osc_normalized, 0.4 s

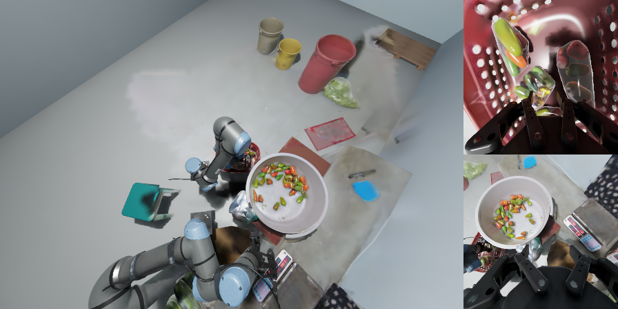R 371 -268 904, 45 -1 -89, 0 -100 0, 88. L 349 341 349, 2 19 -98, -39 -90 -19, 55. Camera 256 -32 1633, 2 30 -95, 100 -9 0

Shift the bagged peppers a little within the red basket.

[0.000, 0.000, 0.000, 0.000, 0.000, 0.000, -1.00, -0.007, 0.007, -0.014, -0.007, 0.004, -0.011, -0.26]
